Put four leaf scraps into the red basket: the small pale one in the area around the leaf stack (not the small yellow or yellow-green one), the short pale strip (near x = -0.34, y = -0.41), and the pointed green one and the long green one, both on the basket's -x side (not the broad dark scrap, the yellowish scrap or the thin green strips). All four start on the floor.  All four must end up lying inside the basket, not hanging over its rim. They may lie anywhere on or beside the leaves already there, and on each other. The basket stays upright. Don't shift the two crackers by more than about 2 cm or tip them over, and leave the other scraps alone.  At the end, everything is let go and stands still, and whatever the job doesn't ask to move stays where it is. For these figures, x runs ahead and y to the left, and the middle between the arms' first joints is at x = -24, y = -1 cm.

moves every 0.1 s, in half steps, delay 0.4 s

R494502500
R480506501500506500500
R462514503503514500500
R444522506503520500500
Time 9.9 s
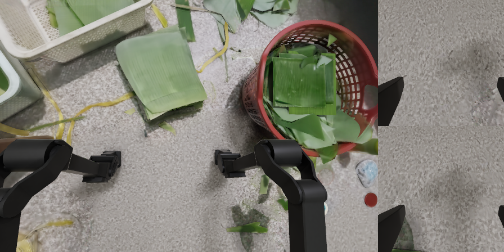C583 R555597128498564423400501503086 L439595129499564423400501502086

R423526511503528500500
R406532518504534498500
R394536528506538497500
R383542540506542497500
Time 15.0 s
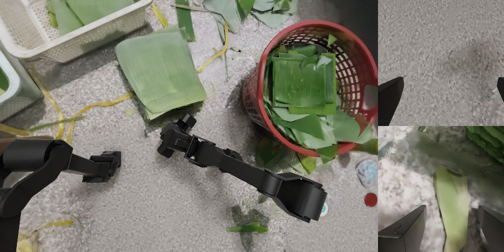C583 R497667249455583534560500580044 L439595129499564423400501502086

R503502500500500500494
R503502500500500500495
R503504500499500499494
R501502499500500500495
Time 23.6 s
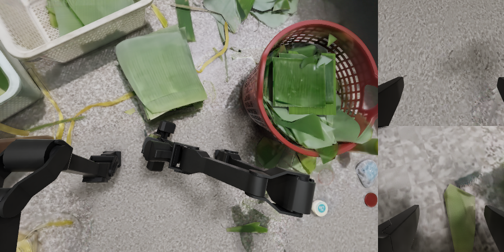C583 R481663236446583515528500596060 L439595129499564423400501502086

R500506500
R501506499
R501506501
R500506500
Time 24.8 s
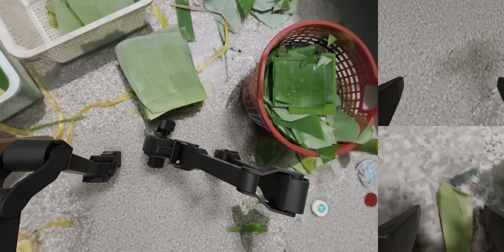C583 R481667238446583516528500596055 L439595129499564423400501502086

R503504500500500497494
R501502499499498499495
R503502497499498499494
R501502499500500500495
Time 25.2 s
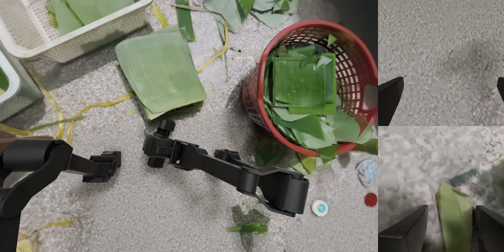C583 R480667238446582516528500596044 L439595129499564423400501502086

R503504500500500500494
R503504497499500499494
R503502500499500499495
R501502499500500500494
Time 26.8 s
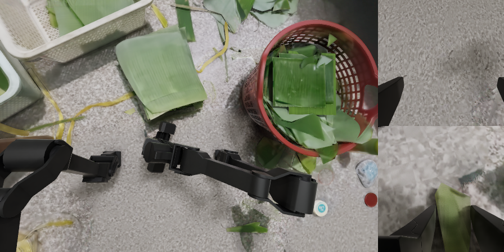C583 R481661234448584514527501596030 L439595129499564423400501502086

R499496501
R499496501
hold
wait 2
R497498497
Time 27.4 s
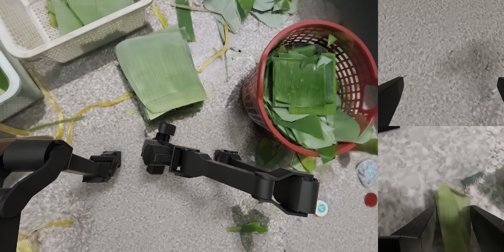C583 R481660234447584514527501596030 L439595129499564423400501502086

R494492486501494501500
R489484471501488501500
R486480455500482500500
R484472440500478503500
R488466424500472503500
R490458410501468501500
R495452398501464501500
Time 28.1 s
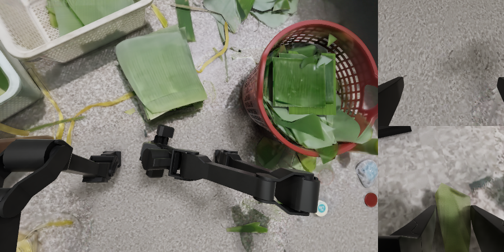C583 R480658230446583512522500597030 L439595129499564423400501502086

R505448386500460503500
R518442379500456503500
R533436374499452501500
R549434371499450501500
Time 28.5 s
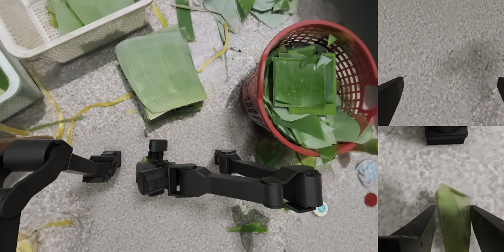C583 R477649212443582499499500600030 L439595129499564423400501502086

R566432373497448503500
R584428377499446504500
R600426389499446504500
R614426401497444503500
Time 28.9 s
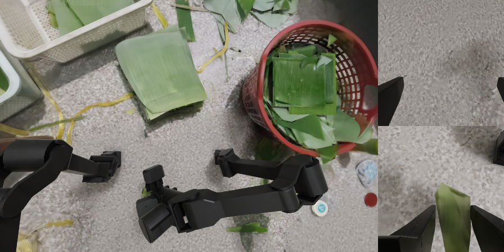C583 R483637187445582481467500594030 L439595129499564423400501502086

R625426419499444501500
R635426436499444501500
R639428456497444503500
R640434476496444502500
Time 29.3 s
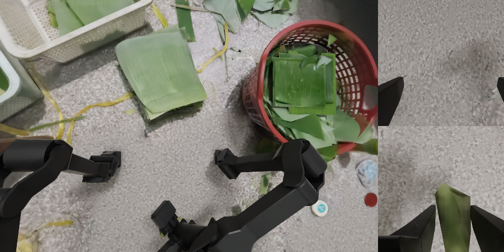C583 R499624166453580462437500578030 L439595129499564423400501502086

R636436496496446502500
R628440513497448500500
R618444528499450501500
R605448538497452500500
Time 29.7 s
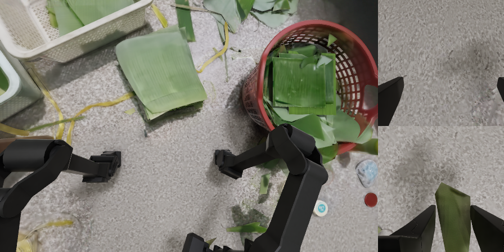C583 R529608154473578444410500544030 L439595129499564423400501502086

R595454548497454500500
R578460554497458500500
R564464555497460500500
R549470553497466500500
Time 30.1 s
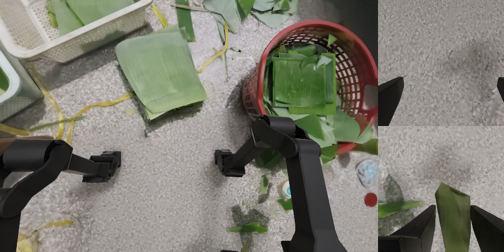C583 R551597157491577437401500513030 L439595129499564423400501502086

R539476549497470500500
R531480544499474499500
R522486536500480500500
R514490526500486500500
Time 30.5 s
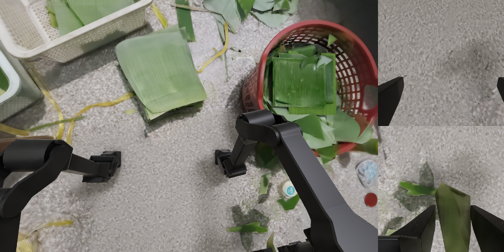C583 R566589167510576435401499485030 L439595129499564423400501502086

R508494515500492500500
R502496507
hold
hold
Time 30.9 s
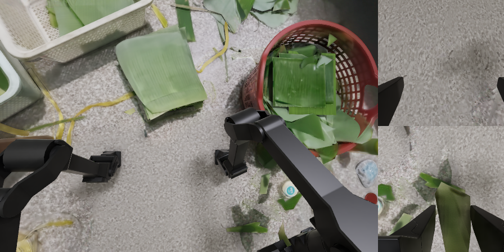C583 R572585176522575438406499467030 L439595129499564423400501502086

hold
hold
R503500500500498500500
R513502498500494500500
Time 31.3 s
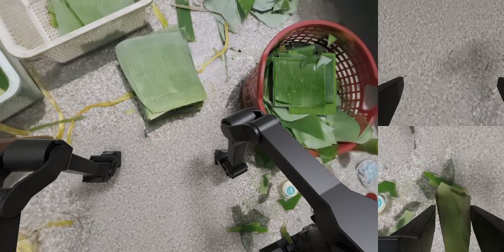C583 R572585177522575438406499466030 L439595129499564423400501502086

R525502496500486500500
R539504495501478501500
R552506496501474501500
R567508501501468501500
R577512505503462503500
R587512514503458503500
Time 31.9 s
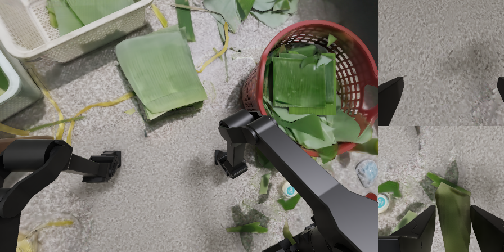C583 R575585177526574438408499460030 L439595129499564423400501502086

R595514526503454503500
R604518540503450503500
R606522555503448503500
R607524572503444503500
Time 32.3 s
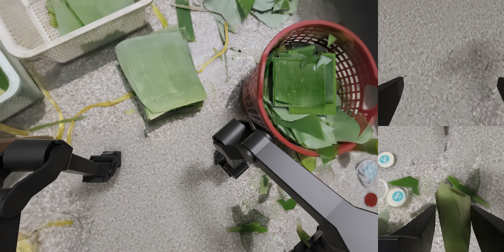C583 R588586178539575447420499440030 L439595129499564423400501502086

R604524588502444504500
R596526605502442504500
R587530622502442504500
R575532632502442504500
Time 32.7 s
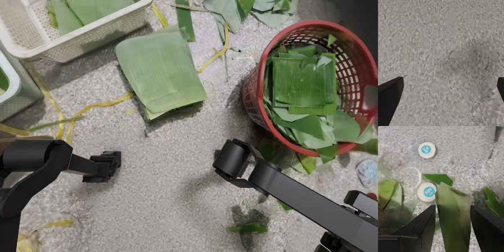C583 R610590186552578466446499416030 L439595129499564423400501502086

R560534643500442506500
R543534649500444506500
R526534650499448504500
R511534650499448504500
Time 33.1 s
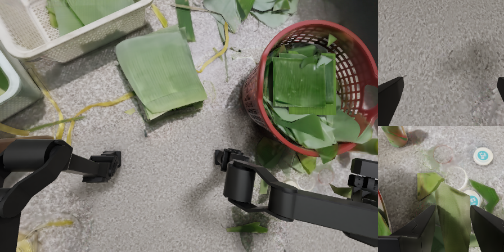C583 R630596211560580493488500401030 L439595129499564423400501502086

R495534643499452504500
R483532633500456503500
R475530620500460503500
R472526606500464503500
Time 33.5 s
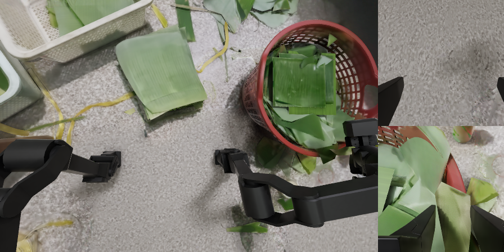C583 R636603242556582515526500403030 L439595129499564423400501502086

R469524588497470503500
R471520571499476501500
R477514549499482501500
R487510529499490501500
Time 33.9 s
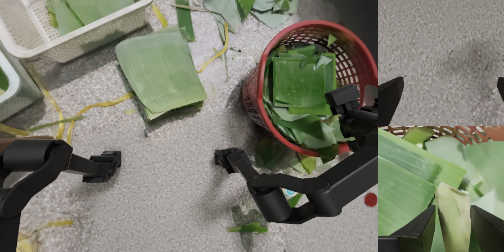C583 R632608263549583528549500413030 L439595129499564423400501502086

R494504513
hold
hold
hold
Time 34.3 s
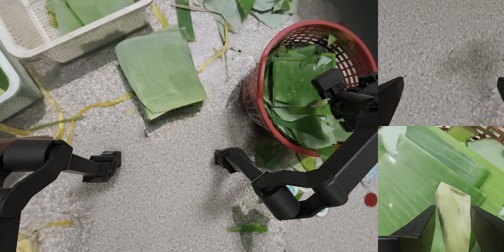C583 R627612276543583534562500422030 L439595129499564423400501502086

hold
R500512500
R500524500
R500532500
R500528500
R500526500
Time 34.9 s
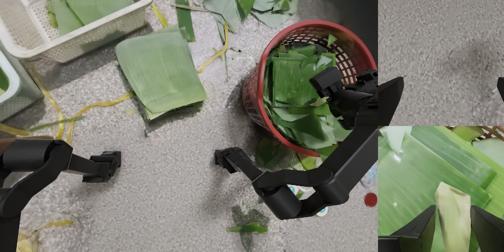C583 R627613277542584535563500422030 L439595129499564423400501502086

R499522499
R499520499
R499518501
R499518501
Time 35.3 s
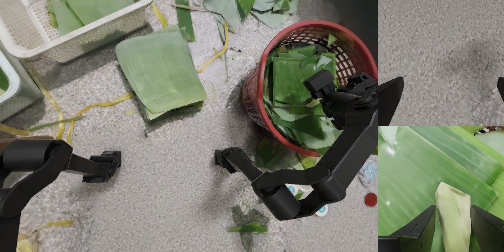C583 R627618277542584534563500422030 L439595129499564423400501502086

R500516500
R500508500500500500514
R499502499500500500514
R499502499500500500508
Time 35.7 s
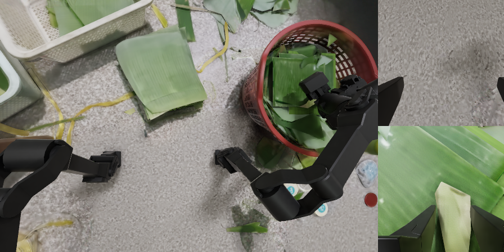C583 R627622277542584535563500422030 L439595129499564423400501502086

hold
hold
hold
hold
